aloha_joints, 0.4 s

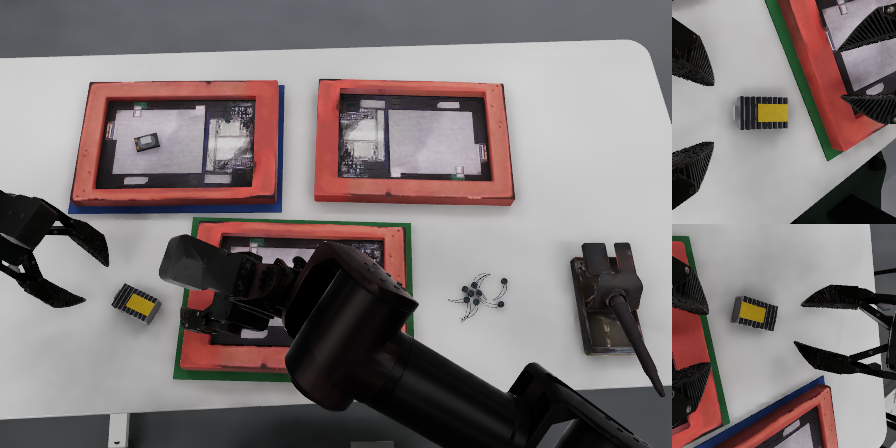R joints -31 -9 57 -104 2 63 30, 399 175 65, 24 63 -74, 96 -25 10, 47. L joints -41 47 -39 -58 -8 -30 -89, 420 320 41, -20 -42 -88, -90 44 0, 53. Camera 161 -5 859, 39 -2 -92, -1 -100 2
[-0.707, 0.812, -0.684, -1.009, -0.145, -0.530, -1.560, 0.56, -0.536, -0.150, 1.000, -1.819, 0.028, 1.105, 0.520, 0.49]

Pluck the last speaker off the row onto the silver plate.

[-0.707, 0.812, -0.684, -1.009, -0.145, -0.530, -1.560, 0.57, -0.312, -0.020, 0.912, -1.737, -0.031, 0.925, 0.258, 0.58]
